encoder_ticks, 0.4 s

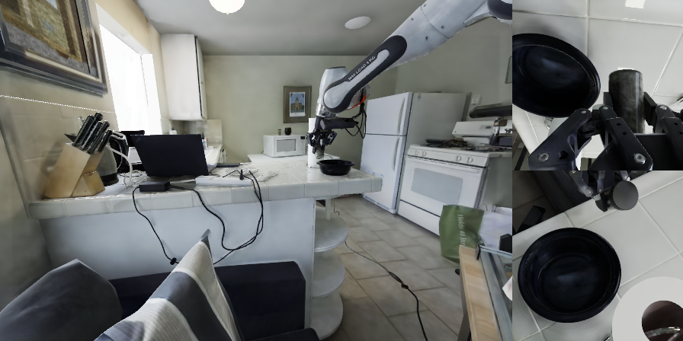R joints 31 10 -47 -115 -4 141 24, 637 -183 127, 29 -23 -93, 58 81 -2, 37. Camera 228 683 251, 66 -71 -22, -74 -67 -4
2405,2165,1516,741,1998,3657,2323,37

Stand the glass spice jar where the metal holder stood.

2559,2139,1392,607,1552,3873,2798,0
